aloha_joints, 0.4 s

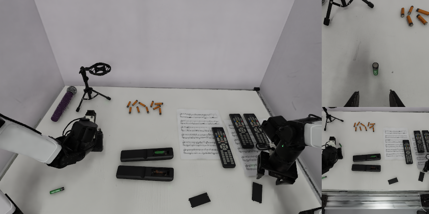R joints 13 74 40 -55 0 33, 182 -360 53, 1 -1 -100, 35 94 -1, 56. L joints -34 92 28 25 -28 -20, 349 264 58, 83 2 -56, 1 -100 -2, 40. Camera -176 7 670, 76 0 -65, 1 -100 2
[-0.592, 1.609, 0.497, 0.435, -0.494, -0.358, 0.43, 0.219, 1.292, 0.696, -0.961, 0.008, 0.581, 0.60]

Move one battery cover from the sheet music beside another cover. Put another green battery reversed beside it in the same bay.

[-0.590, 1.616, 0.534, 0.420, -0.497, -0.353, 0.43, 0.226, 1.285, 0.688, -0.952, 0.004, 0.587, 0.59]
